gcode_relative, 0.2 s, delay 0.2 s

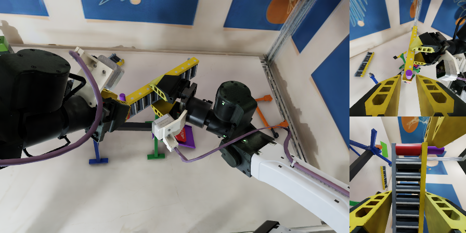R 326 -30 279, 52 85 -9, 7 6 100, 54. L 271 42 318, 59 -61 -52, -67 -73 9, 26. Camera -1 -2 699, 53 -14 -84, -8 -99 12

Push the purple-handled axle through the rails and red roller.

T1 G91 G1 X-0.6 Y0.6 Z0.5 A0.0 B0.0 C0.5 S41.8
T2 G91 G1 X-1.3 Y16.1 Z-4.2 A-0.3 B-2.2 C-2.7 S26.6
